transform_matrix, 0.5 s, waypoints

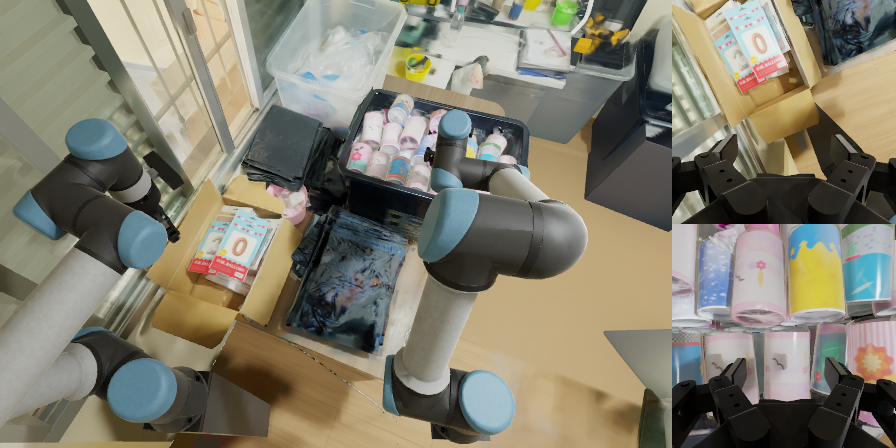R 672 -371 420, 29 -20 -94, -36 -93 8, 73. L 327 352 620, 1 2 -100, -66 -75 -2, 85. Camera -81 -48 1362, 50 1 -87, 3 -100 0
right matrix: 0.886 -0.364 0.287 0.672 -0.317 -0.928 -0.197 -0.371 0.338 0.084 -0.937 0.420; gripper: 0.073
left matrix: 0.750 -0.661 0.012 0.327 -0.661 -0.750 0.016 0.352 -0.002 -0.019 -1.000 0.620; gripper: 0.085

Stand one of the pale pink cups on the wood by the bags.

right matrix: 0.801 -0.365 0.474 0.686 -0.265 -0.927 -0.265 -0.386 0.536 0.086 -0.840 0.342
left matrix: 0.751 -0.661 0.012 0.326 -0.661 -0.751 0.016 0.352 -0.002 -0.019 -1.000 0.620
